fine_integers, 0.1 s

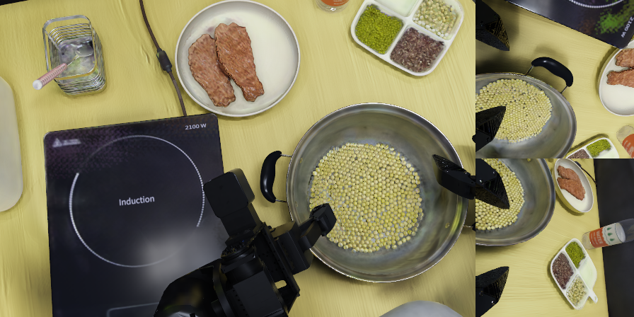R 356 -322 98, 68 35 -64, 25 -94 -25, 79. L 298 -61 93, 38 -35 -86, 12 -90 42, 78. Camera 195 49 1025, 22 -5 -97, -20 -98 0
35582,-32164,9797,-25756,-1850,-11075,7946,29781,-6080,9266,26751,2820,4897,7811

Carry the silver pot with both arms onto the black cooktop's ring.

35827,-31972,7197,-25800,-1788,-11099,4822,30376,-6723,6961,26773,2850,4793,4797
